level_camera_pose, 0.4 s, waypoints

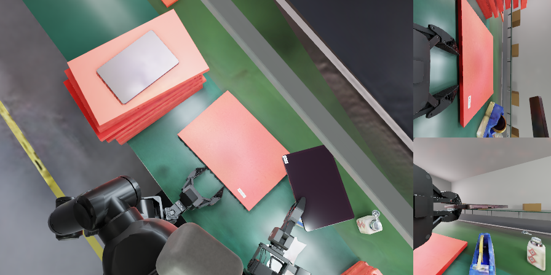R 307 1149 29, 53 4 85, -2 100 -3, 10. L 40 1390 128, 69 40 60, 65 1 -76, 90. Camera 1395, 0 98 20, 100 0 0
R577787257553504585498600497010 L510848282569540560565501424090

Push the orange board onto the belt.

R577787257553504584498600497000 L518847295567543560566501425089
